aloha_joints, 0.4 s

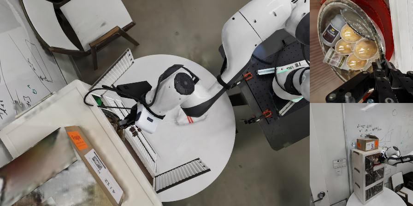R joints 103 -47 -109 -104 -58 160 -66, 760 -178 661, 73 7 -68, -68 14 -72, 9. Camera 622 -167 1602, -1 -4 -100, -89 46 -1
[1.794, -0.814, -1.906, -1.812, -1.010, 2.791, -1.159, 0.10]

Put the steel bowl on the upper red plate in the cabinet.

[1.958, -0.932, -2.014, -1.634, -1.030, 2.777, -1.199, 0.00]
